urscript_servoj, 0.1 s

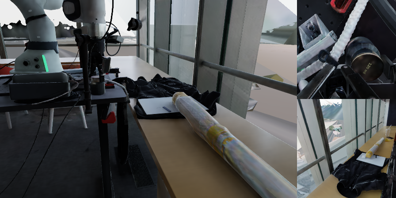R joints -34 4 -6 -170 6 173 95, 231 -209 168, -1 1 -100, 63 -78 -1, 50. Camera 243 -1041 357, 23 92 -32, 97 -24 1
servoj([-0.5957, 0.0673, -0.1000, -2.9631, 0.0999, 3.0258, 1.6632])
rq_move(111)

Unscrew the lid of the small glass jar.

servoj([-0.5957, 0.0582, -0.1041, -2.9602, 0.0904, 3.0210, 1.6756])
rq_move(228)
